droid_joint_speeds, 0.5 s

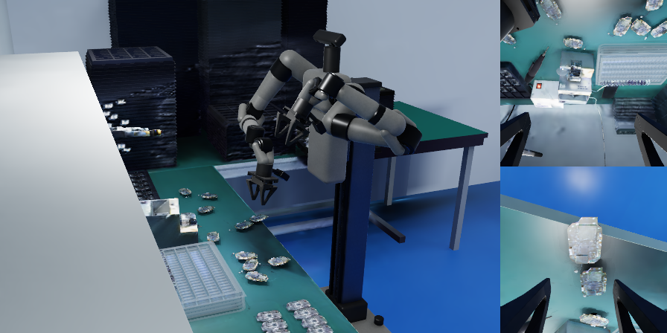R joints -32 19 -69 -113 -68 -30 -88, 308 106 84, 20 6 -98, -26 97 1, 54. L joints 48 79 110 -141 23 -68 -92, 279 237 344, 55 -3 -84, 5 100 1, 89. Camera 950 1680 829, -34 -88 -34, -93 36 0

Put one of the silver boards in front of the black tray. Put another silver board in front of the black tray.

[-0.13, -0.01, -0.13, 0.11, 0.01, 0.09, 0.16, 0.39, 0.00, 0.00, 0.00, 0.00, 0.00, 0.00, 0.00, 0.00]
